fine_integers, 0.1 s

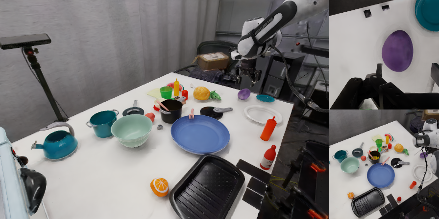R 539 -402 107, -7 -22 -97, -97 23 2, 73. Camera 317 569 496, 56 -63 -53, -76 -65 -2
53868,-40200,10722,18333,-23056,1944,7285

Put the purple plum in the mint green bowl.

54174,-40328,10147,18425,-22970,2244,8838
